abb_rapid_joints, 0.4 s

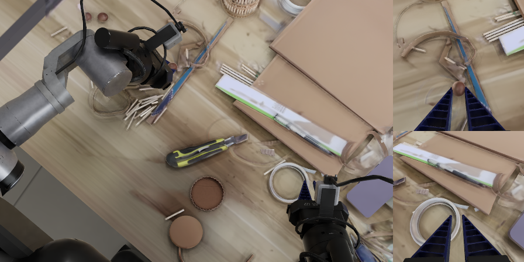R joints -13 -35 32 -102 -29 36 -88, 419 -100 40, 63 47 -62, 59 -80 0, 20. L joints -13 42 -8 -90 45 55 96, 450 326 37, 54 -17 -83, -29 -96 1, 22. Camera 171 32 1023, 19 14 -97, 61 -79 0
T_ROB_R: MoveAbsJ [-12.8,-35.1,32.4,-102.3,-28.8,35.6,-88.4], vmax, fine, tool0;
T_ROB_R: g_MoveTo 19.6;
T_ROB_L: MoveAbsJ [-13.5,42.3,-8.1,-89.9,45.3,55.2,96.4], vmax, fine, tool0;
T_ROB_L: g_MoveTo 22.1;

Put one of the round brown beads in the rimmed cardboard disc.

T_ROB_R: MoveAbsJ [-6.0,-38.3,27.3,-113.9,-26.2,40.6,-83.9], vmax, fine, tool0;
T_ROB_R: g_MoveTo 61.0;
T_ROB_L: MoveAbsJ [-10.2,43.6,-8.4,-104.2,42.4,63.3,90.2], vmax, fine, tool0;
T_ROB_L: g_MoveTo 11.2;
